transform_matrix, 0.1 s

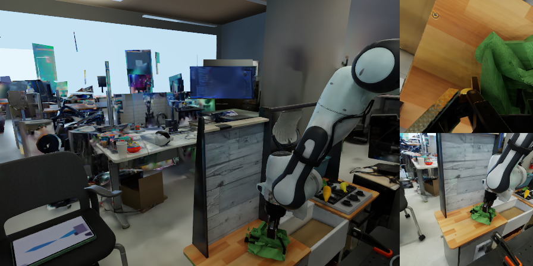R 578 -29 34, 1 -1 -100, -51 86 -1, 37. Camera 115 603 636, 81 -53 -25, -54 -84 0
matrix: -0.862 -0.507 0.013 0.578 -0.507 0.862 -0.009 -0.029 -0.007 -0.015 -1.000 0.034; gripper: 0.037

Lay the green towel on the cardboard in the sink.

matrix: -0.776 -0.631 0.009 0.574 -0.631 0.776 0.005 -0.036 -0.011 -0.002 -1.000 0.093; gripper: 0.000
